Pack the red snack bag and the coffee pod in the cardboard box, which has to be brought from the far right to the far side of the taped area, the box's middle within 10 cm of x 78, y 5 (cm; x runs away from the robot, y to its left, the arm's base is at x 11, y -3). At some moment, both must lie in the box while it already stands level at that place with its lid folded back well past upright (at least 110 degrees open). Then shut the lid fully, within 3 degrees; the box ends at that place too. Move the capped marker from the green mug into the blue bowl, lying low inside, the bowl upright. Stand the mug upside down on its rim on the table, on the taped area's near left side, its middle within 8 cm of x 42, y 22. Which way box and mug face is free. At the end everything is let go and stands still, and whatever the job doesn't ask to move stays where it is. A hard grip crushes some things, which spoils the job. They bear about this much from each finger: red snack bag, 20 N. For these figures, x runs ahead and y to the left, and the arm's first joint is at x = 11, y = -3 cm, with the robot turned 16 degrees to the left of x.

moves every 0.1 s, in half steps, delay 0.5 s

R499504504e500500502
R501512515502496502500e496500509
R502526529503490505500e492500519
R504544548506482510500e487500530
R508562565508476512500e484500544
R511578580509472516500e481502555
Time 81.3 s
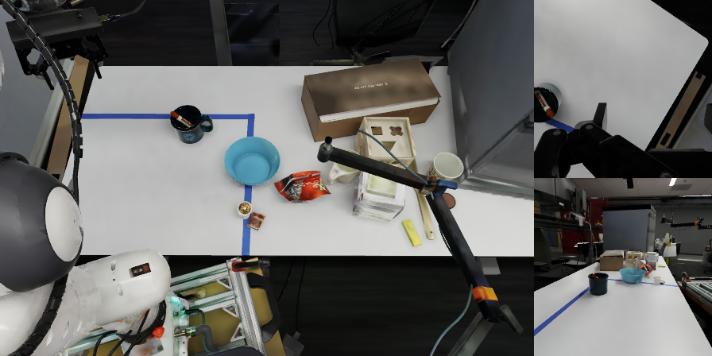C564 R405641369492598482414484451089e436573265

R515592589511468517500e479504567
R521602597514464520500e481508574
R531612599516460518500e484510580
R539618599518460518500e489514584
R548624597519460517500e495518587
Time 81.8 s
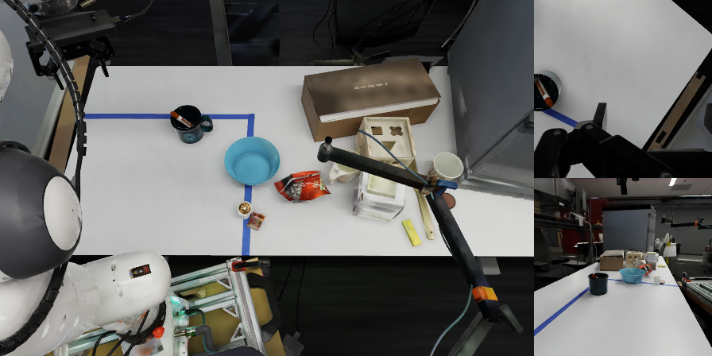C564 R406646374491598484418484446089e435573268

R555626592521460517500e501522588
R561626585521462515500e507526586
R569624577524464512500e514528583
R571620567524466510500e520530576
R569612557523468507500e523530569
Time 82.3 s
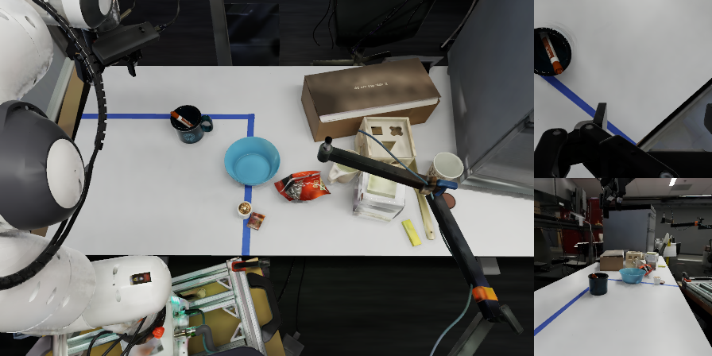C564 R413668393484598490435482426089e432575283

R563600547521470507500e525530563
R557588539520474504500e525528553
R548572531518480504500e521524544
R536554522514484503500e518518531
R521532517512488503500e512512519
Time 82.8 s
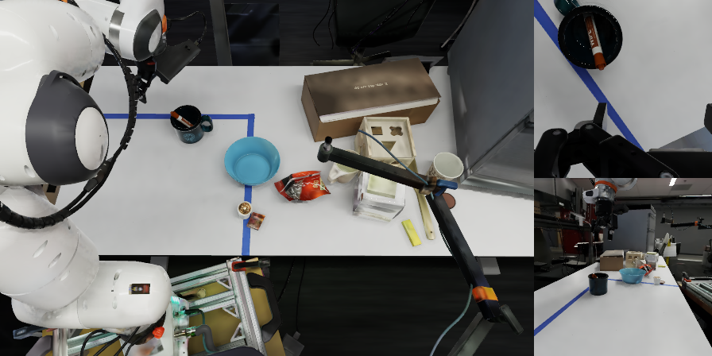C564 R425690406480598498453489412089e433579297

R508512512507492504500e508506508
R500500510507496504500
R496494509505496503500
R496494507505498503500
R496494507505498503500
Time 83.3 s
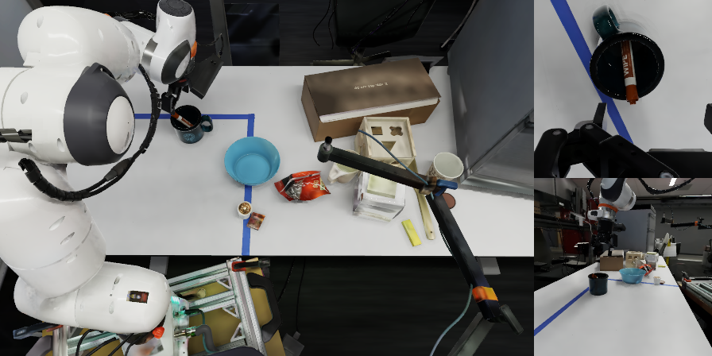C564 R438709412478598505467497406089e438584307

R496494507
R499496504
hold
hold
hold
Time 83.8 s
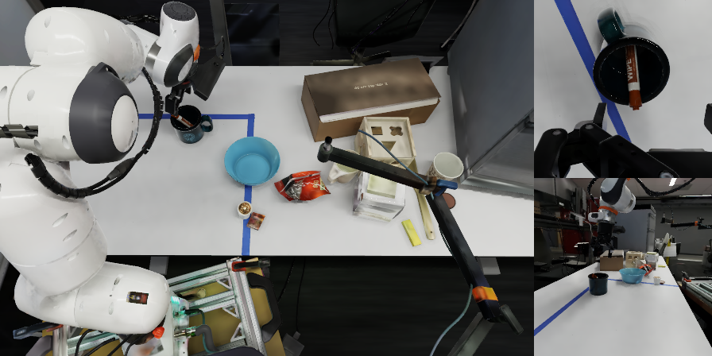C564 R438710413478597505469498405089e438585309

hold
hold
hold
hold
hold
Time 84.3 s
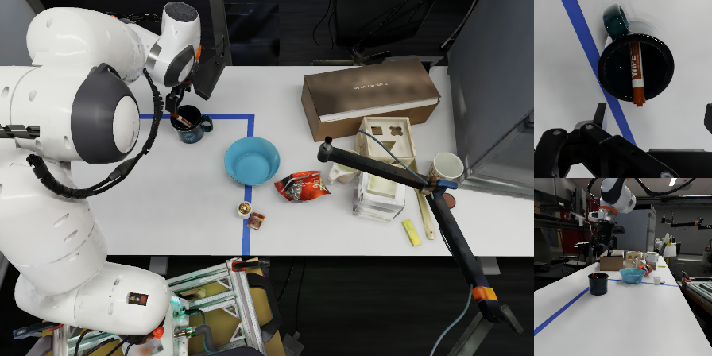C564 R438710414477597507470500405089e439585309

R500496498
R500496500
R497522503500496500460
R494548509500494500460
R491572512500490500460
R489592520498490500460
R488600524498490500468
R486602528498490500477
R485596529500494502486
R483588531
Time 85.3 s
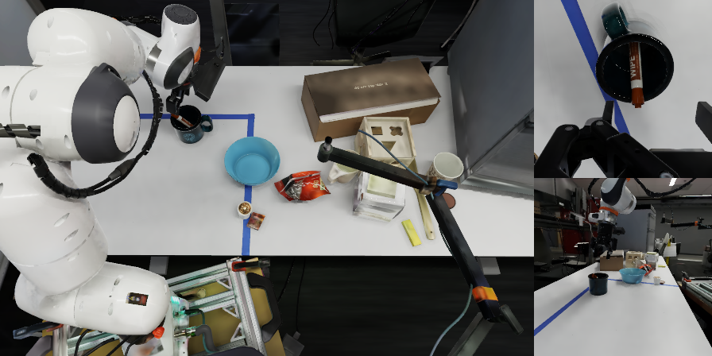C564 R438711414477597507471500404077e439585309

R485576529
R488566528
R490550526
R491542521
R492532517
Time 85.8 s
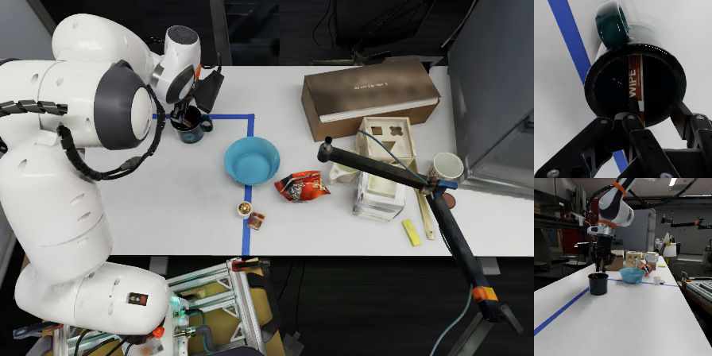C564 R436726414477597506476500403035e440591317

R492524517
R494518517498498500465
R494516517498498500465
R495514515498498500468
R498510510498498500477
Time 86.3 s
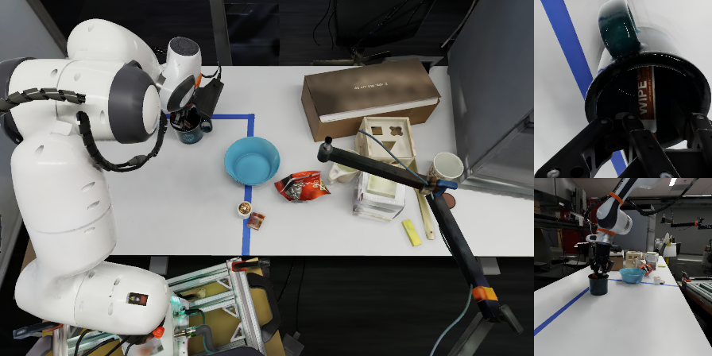C564 R434736415477597506477500403035e440596323

R499508504498500500484
R500508498498500500484
R501508496498500500484
R501508496
R501506496
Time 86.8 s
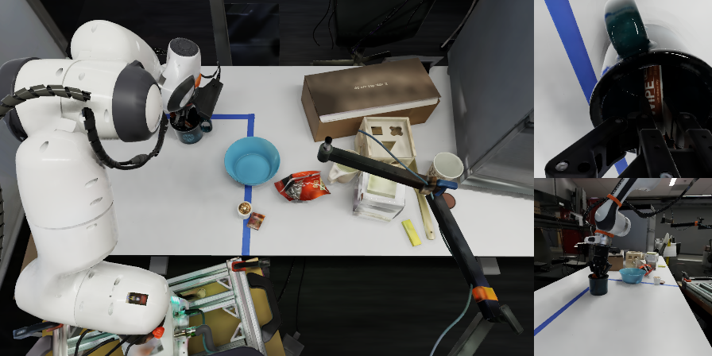C564 R433737417476597506477501403017e440598324

R501506496
R501506496
R495480497
R488452499
R482426500496500491490
R480402500495500485490
R480384498494502472490
R483376492493504466490
R486374489492506461490
R490376488493506459490
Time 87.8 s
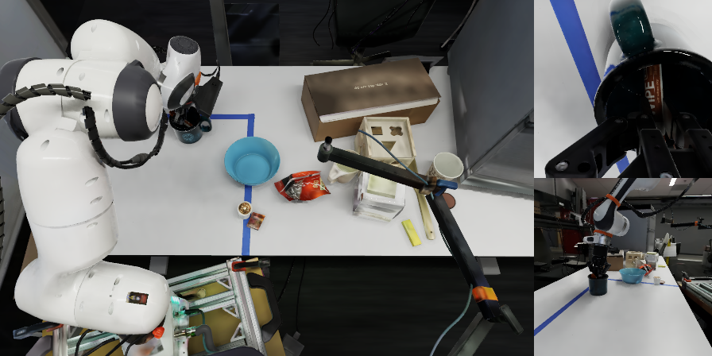C564 R433737418476597506478500403016e440598325

R501408488496506470490
R509438488498506483490
R518464486500508492490
R522476486499508494490
R519478488501506496490
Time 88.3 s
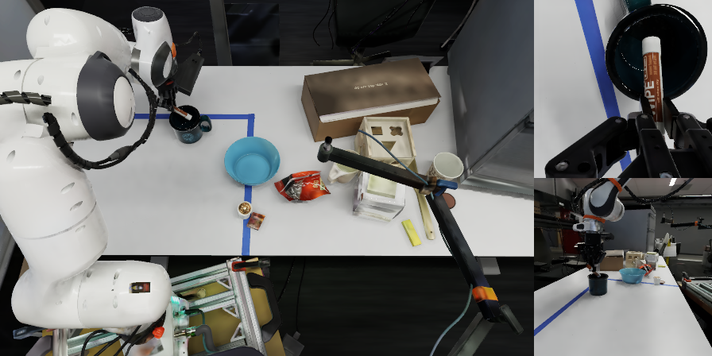C564 R427721420493600500480499402016e432593320

R513478489501506496490
R509478488
R505480489
R503486488
R502494490
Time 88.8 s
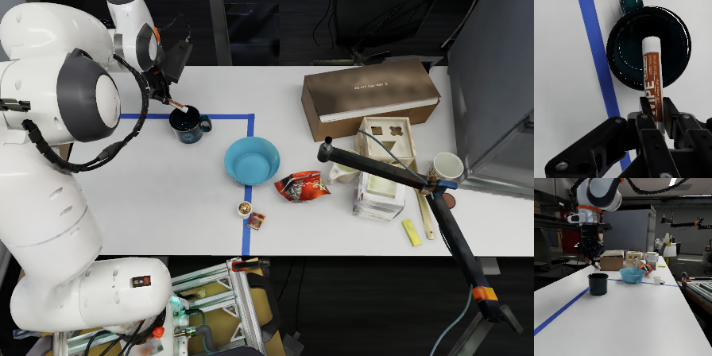C564 R426714420502600499479499402016e428590317

R500502492
R501504496
R500506500
R499504504
R499502506
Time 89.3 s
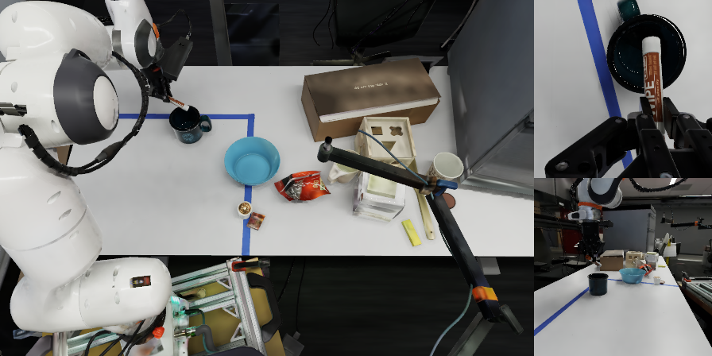C564 R427711420504600499477500403016e429589315

R497502505
R497500505
R497500505
R499500506
R499502504
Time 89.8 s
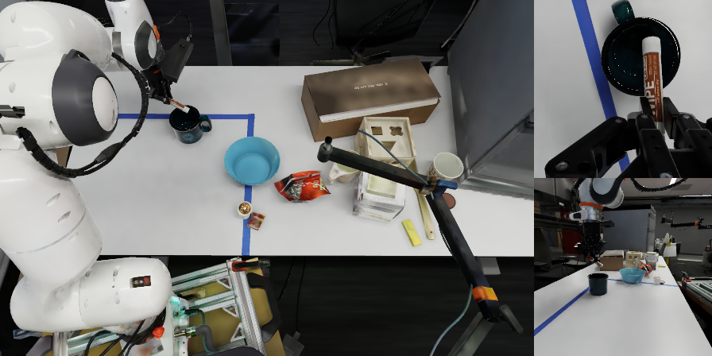C564 R428711418504600498477499403016e429589314

hold
hold
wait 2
R526506485499500496490
R550508470498500489490
R571510457497500485490
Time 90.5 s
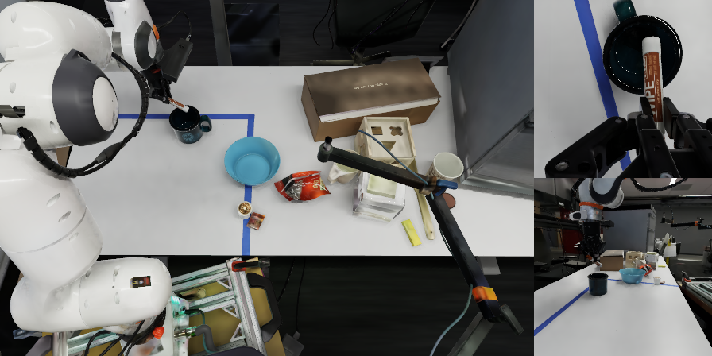C564 R427711419503600499477500403016e429589314

R582508447495500485490
R583502441495502485490
R581500438497502485490
R580498438498502483490
R578498437498502483490
R578500437498502483490
R578500437497502485490
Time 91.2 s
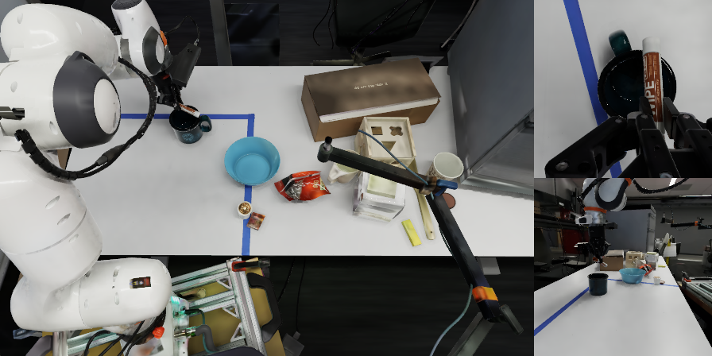C564 R437714414511599497478499402016e430588313

R578500437497502485490
R577500439497502485490
R577500439500502484490
R579500440500502484490
R579500440499502485490
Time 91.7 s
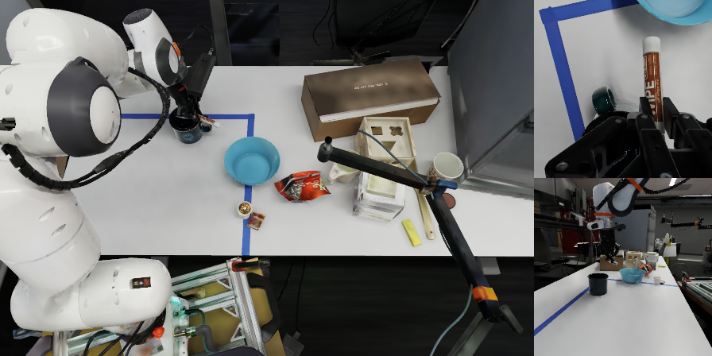C564 R453716404522597494478499402016e432585310

R579498440497502485490
R579502442497502485490
R576504443499502485490
R569522448499502485490
R564536451499502487490
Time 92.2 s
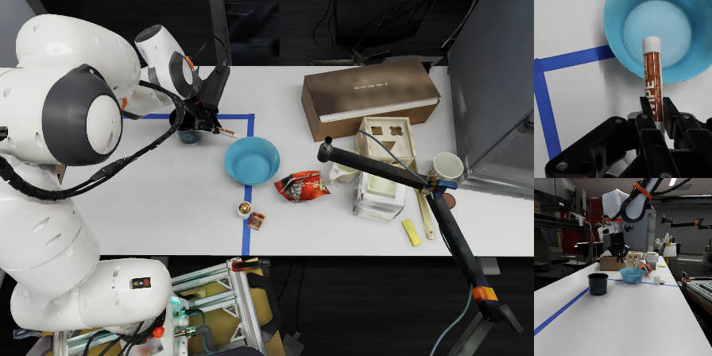C564 R469718394533594492478499402016e434584307

R547558463500504490490
R536576475499504494490
R523592489
R519600498
R515600505
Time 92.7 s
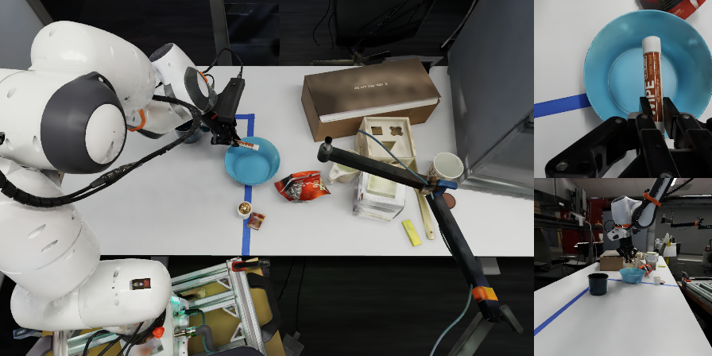C564 R483721384542590490479499402016e437583306

R518596510
R521582515501502494490
R525570518501502494490
R525550518501502494490
R522534519501502494490
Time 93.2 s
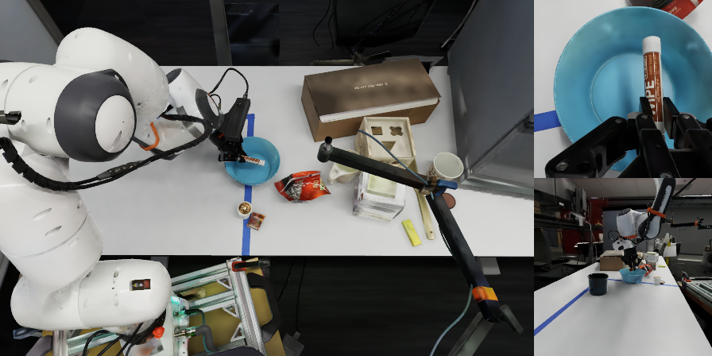C564 R486735379544589489478499402016e437588313

R522518519501502494520
R521506517501500494520
R521500517501500494519
R519500515501502494511
R520500513501502494500
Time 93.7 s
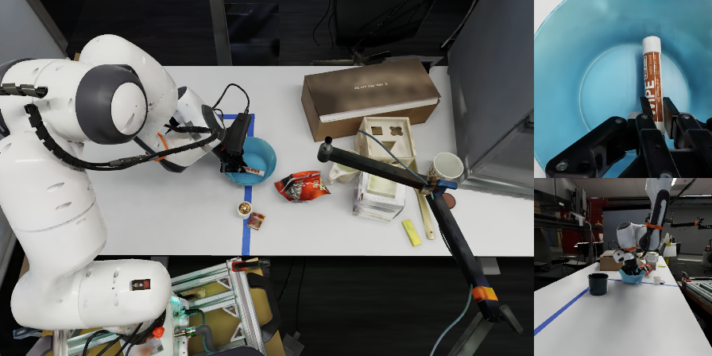C564 R486749378543589489478498403016e437596323

R518500512501502494500
R516500510
R508502508
R503502505
hold
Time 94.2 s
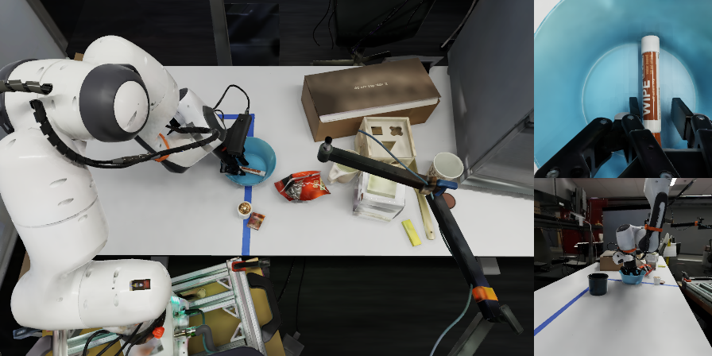C564 R487750379544589489478499402036e437597324

hold
hold
R501472496
R501446496
R499422496501500504500
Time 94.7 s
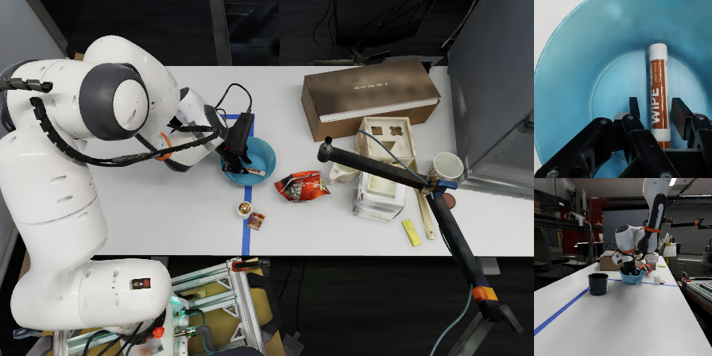C564 R489750381546588489477500403036e436598325

R495404493500500508500
R492396488500498516513
R489396477501498525513
R484398472501498531510
R482400469503498533500
R478400470502498535500
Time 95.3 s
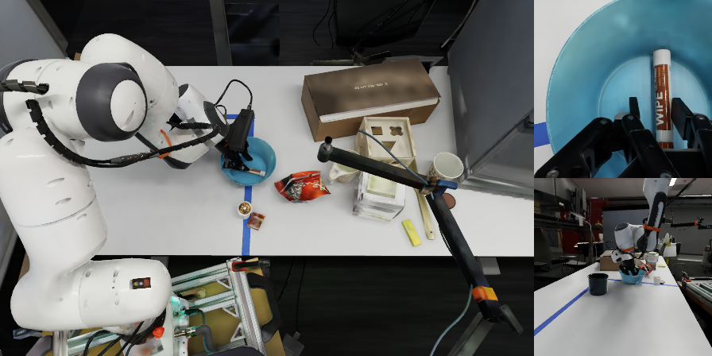C564 R490748382547588490477501403036e436597325

R476400470502496535500
R476426472502496527500
R475452474500496518500
R475478474499496512500
R475492476498496510500
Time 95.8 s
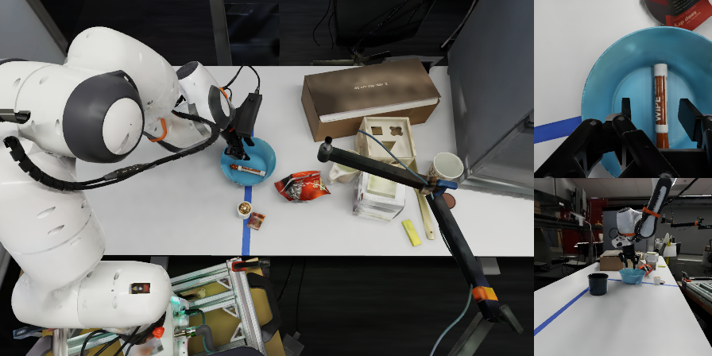C564 R491730384536593493476502403049e440587311

R476496478498496510500
R480494479498496510500
R487490483498496508500
R492488488
R495490493
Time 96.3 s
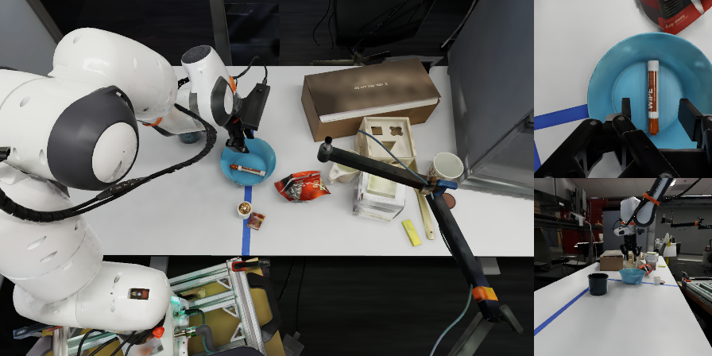C564 R491720383527596495476502403049e442582302

R497496497
hold
R500504502
R502504502
R503504503
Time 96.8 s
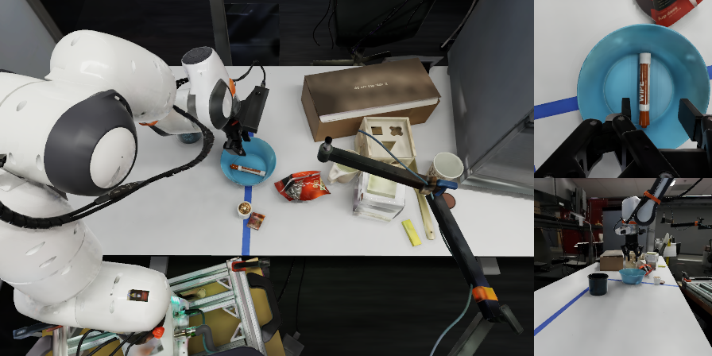C564 R489719381523597494477500403049e442581300

R503504503
R503504503
R503504503
R503504503
R503504503
R499504512e500504510
R490502537499494504500e499510524
R471498573497486512500e499520543
R446496613496476520500e501532562
R419498644496470528500e502542580
R392502660496464534500e504552591
R375506663499460541500e508560594
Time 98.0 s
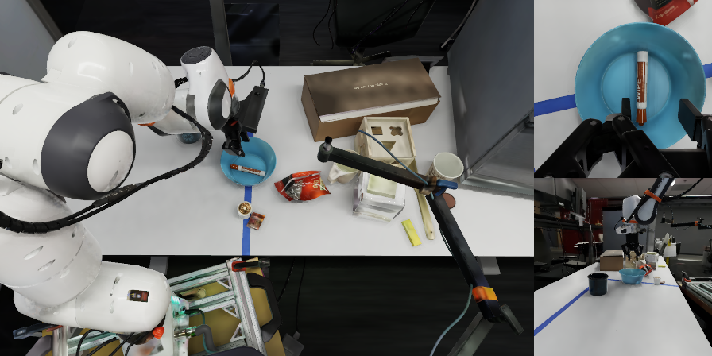C564 R488719380523597494478500402049e442581299

R374506652503460542500e511560589
R387504630504466538500e512556576
R423504595504476528500e512546558
R462504559502486517500e510532539
R491504533500492508500
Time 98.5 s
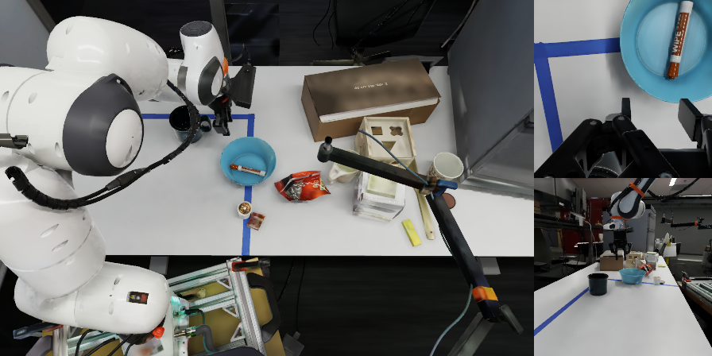C564 R472717400507600496494496400049e442585307

R502502517
R505502513
R502500511
R502502511
R500502508
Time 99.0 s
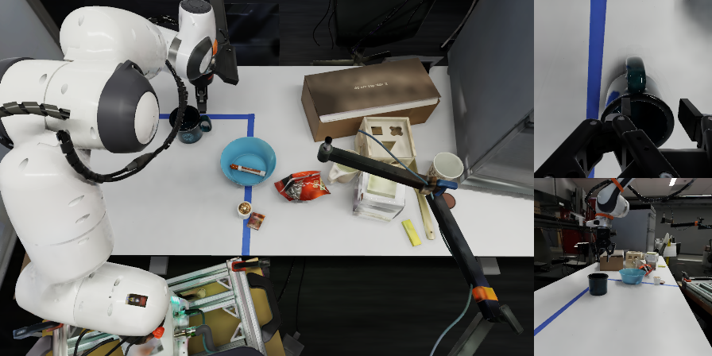C564 R454717417488599498512500401049e442591317

R501502506
hold
hold
hold
hold
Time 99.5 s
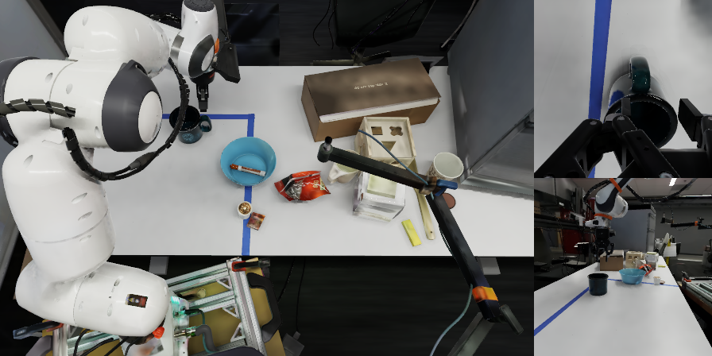C564 R454717419486599498513500401049e443592318

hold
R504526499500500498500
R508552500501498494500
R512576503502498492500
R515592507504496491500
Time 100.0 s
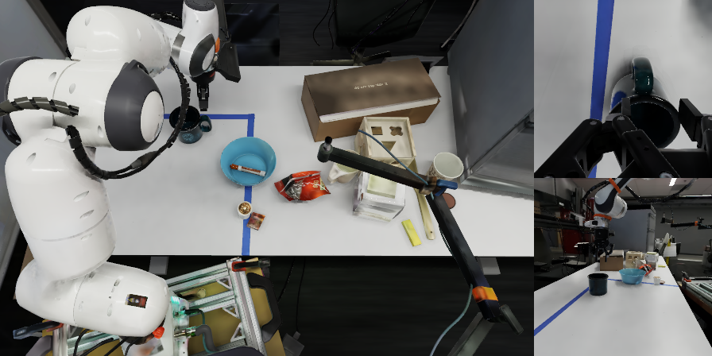C564 R454717420486599498513499401049e443593319

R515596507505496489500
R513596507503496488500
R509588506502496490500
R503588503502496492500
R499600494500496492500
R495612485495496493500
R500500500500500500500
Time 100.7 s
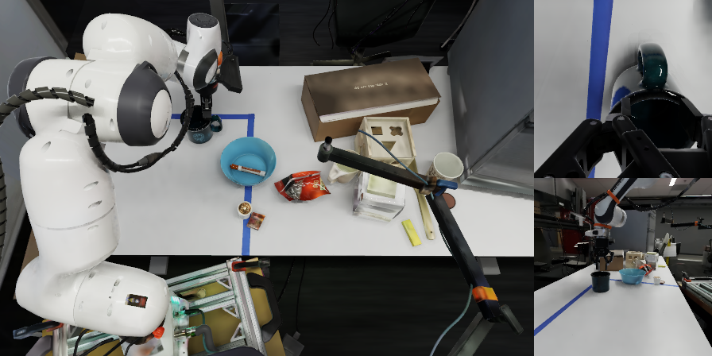C564 R455729420487599497514499401049e444598324

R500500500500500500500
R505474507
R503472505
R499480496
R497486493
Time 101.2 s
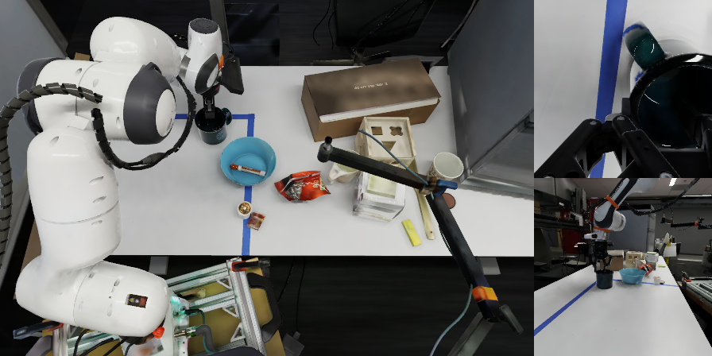C564 R456735423489599500514502401049e444601327

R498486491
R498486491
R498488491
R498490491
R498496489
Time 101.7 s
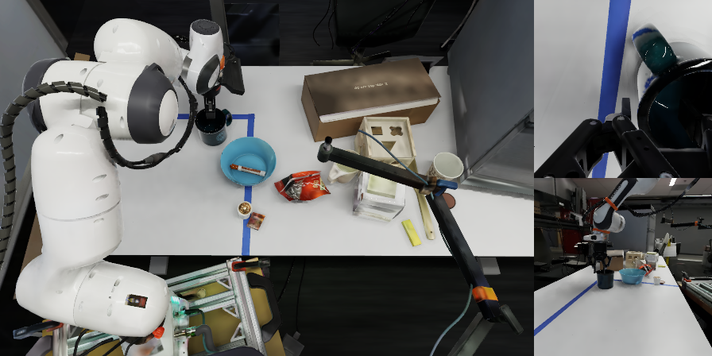C564 R457735424489599501514502401049e445602328

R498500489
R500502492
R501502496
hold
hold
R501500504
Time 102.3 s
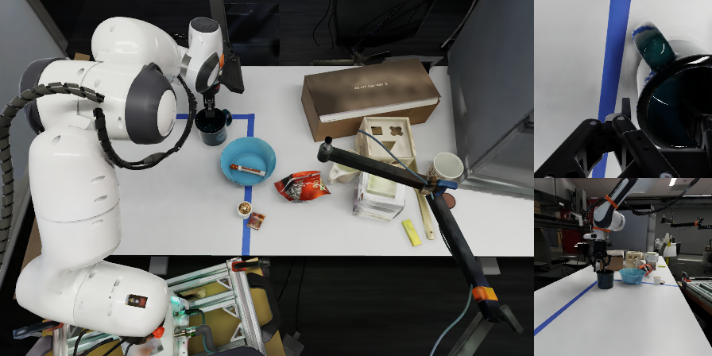C564 R456733424488599501514502401049e445601327

R501500504
R503474505
R503448505
R513434507500486500500
R521430505496474501500
R534446505493462503500
R542466514493456503500
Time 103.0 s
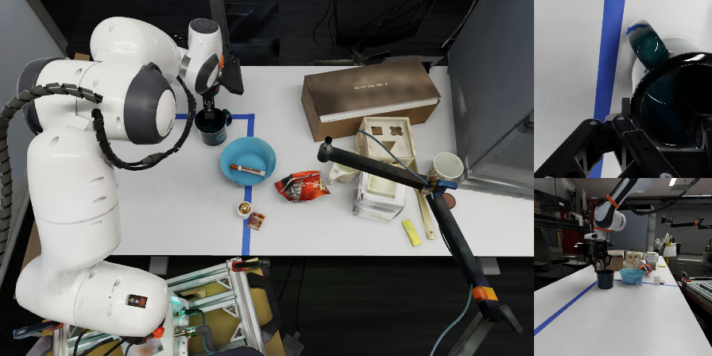C564 R456733423488599500514502401049e444600326

R545482518493452505500
R546494523493450505500
R534504524493464503500
R531510527493468503500
R527512527494468501500
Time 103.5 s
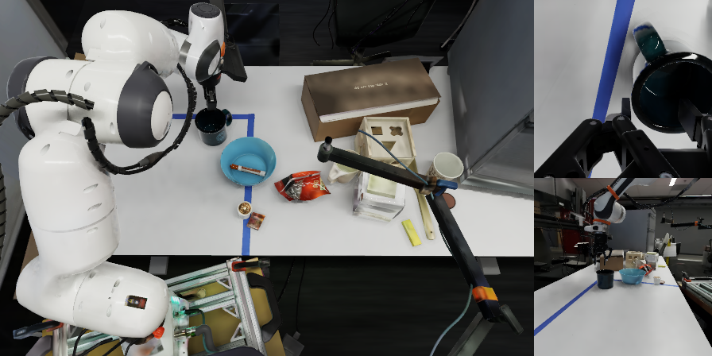C564 R458722424487599499527503404049e445597323

R527510527494468501500
R523510524494478501500
R523510524494480501500
R524510522494480501500
R526510522494478501500
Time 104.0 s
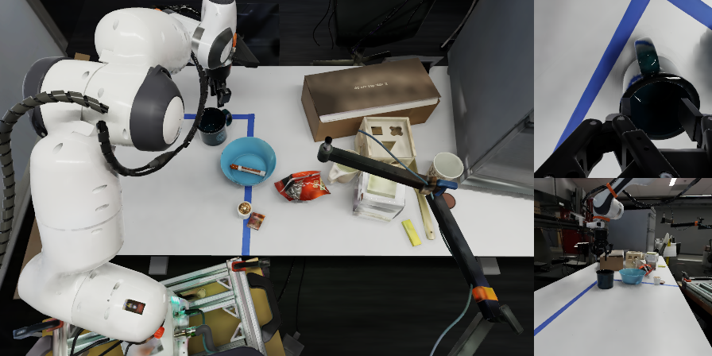C564 R465718424486599494550502413049e449599324

R526510522494478501500
R524510520496480501500
R518512518496486501500
R513514515496492501500e520530519
R510514512496496499500
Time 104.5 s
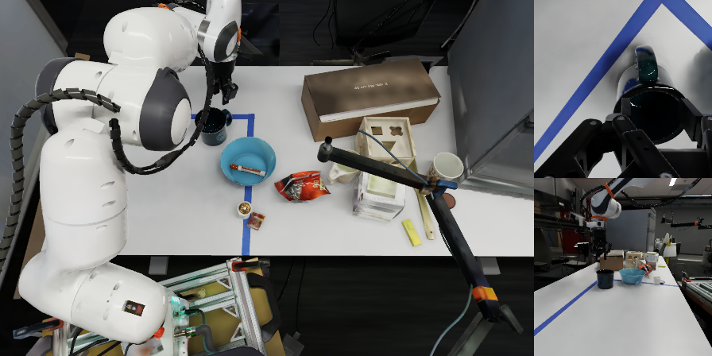C564 R468717426486599491562501422049e450602326

R510514512
R510514512
R508510512
R505506513
R504500511
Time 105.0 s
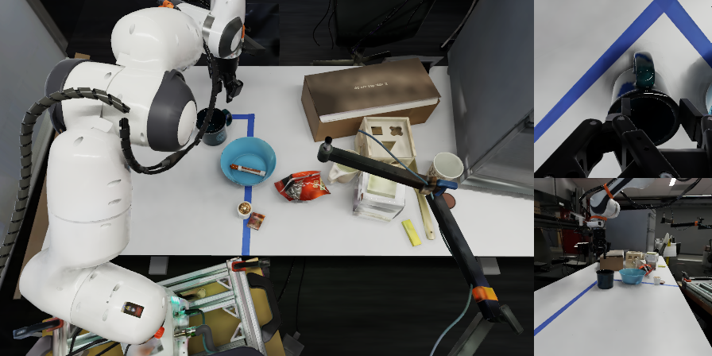C564 R470717427486598489569502428049e452604327

R503496507
R500494502
R498496498
R499498496
R499498496
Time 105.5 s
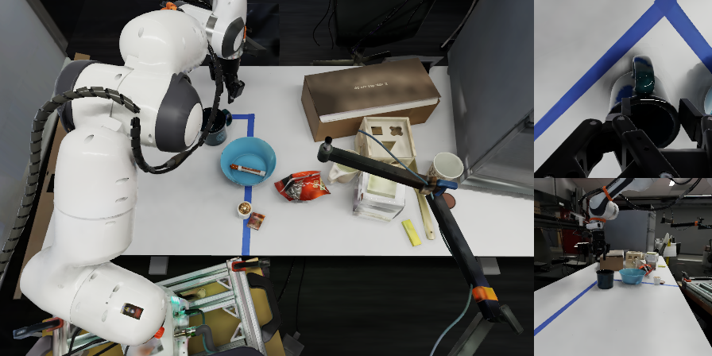C564 R471719428487598487570500429049e454606329

R499498496
R499498496
R499498496
R499498496
R499498496
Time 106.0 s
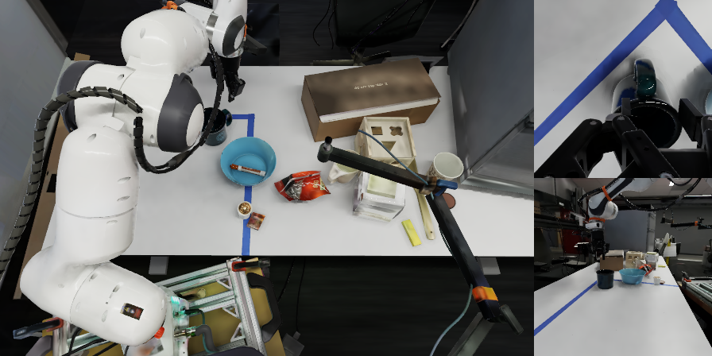C564 R471719429487598487570500428049e454607329

R499498496
R501524496
R502550498500500498500
R506574501503498497500
R510590508505500495500
R510598510507500495500
R508598510507500495500
R506592508505500495500e520540519
R503584505e521540517
R501570506
R498560508
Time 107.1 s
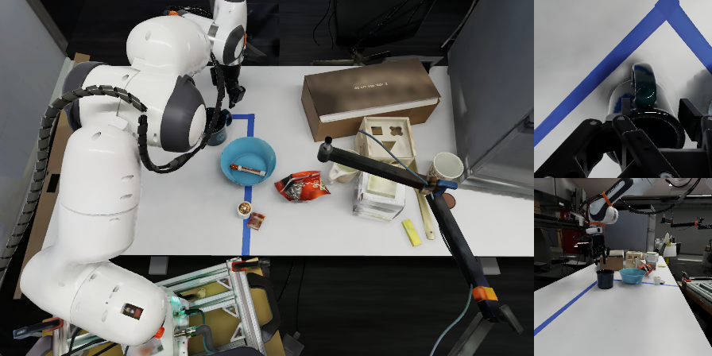C564 R471727428488598487570499428049e455610331

R500544508
R500534508
R500522510
R502516511
R502512511504500499460
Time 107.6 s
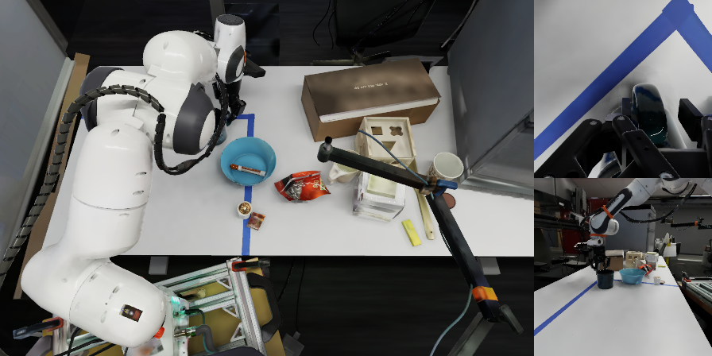C564 R471742427490599487570498429049e457616334

R502512511504500499460
R502512511504500499460
R503512507504500501463
R501510504502500500473
R502508502502500500475
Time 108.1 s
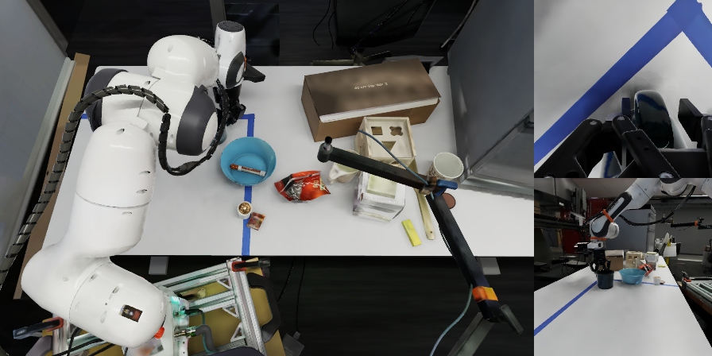C564 R471745427490599487570498429049e458618335

R502508502502500500475
R502508502502500500475
R502508502
R500506502
R500506500
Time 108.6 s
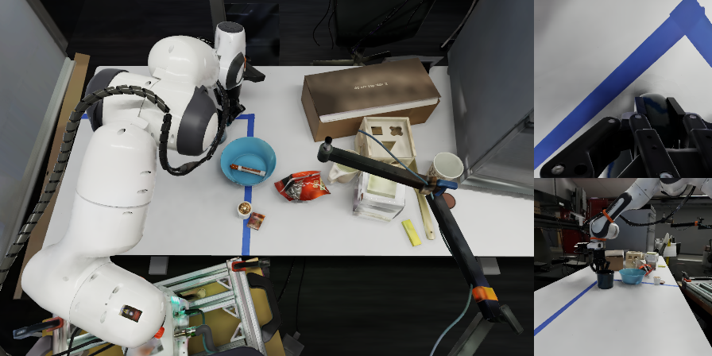C564 R471746428490599489570499429025e458618335

R498504500
R491476494503506495490
R484448488508512490490
R469432475512524482490
R454416457512532476490
R446410441510540472490
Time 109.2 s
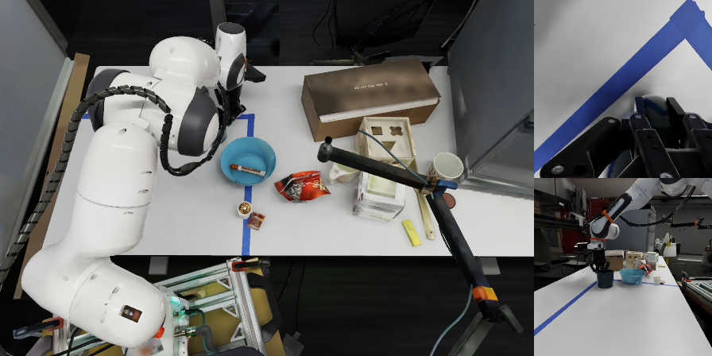C564 R472746428490599490570500428025e458618335

R444408430511544470490
R447408425511548468490
R452410422511550470490
R456414422511550470490
R457416425509552469490
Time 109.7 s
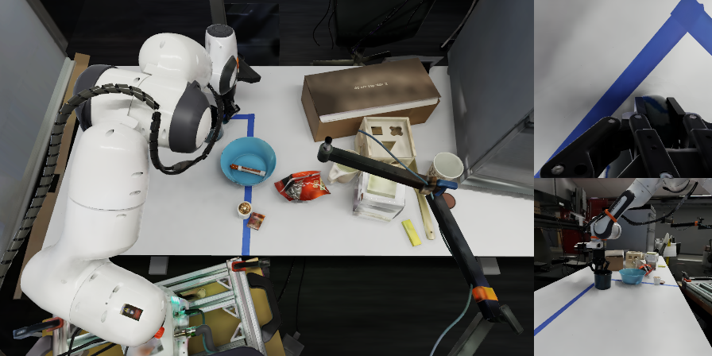C564 R468744429496600498561501421025e454612333

R457420427507552471490
R456424431504554472490
R457428429500556473490
R459430429498556473490
R460432432496556472490
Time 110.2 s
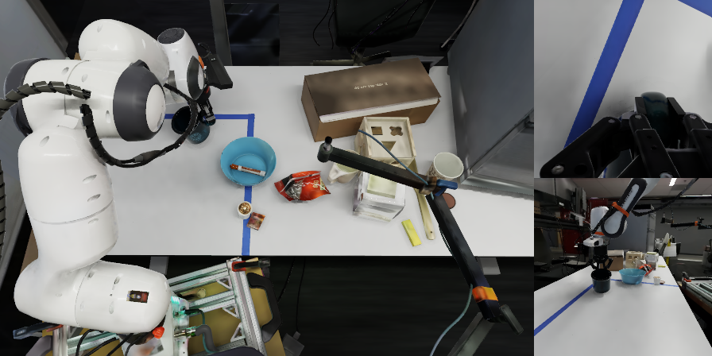C564 R456736420516599503537497407025e439599326

R462432434496556470490
R461434438494556470490
R462432442494556470490
R460432448496556470490
R460432452496556470490
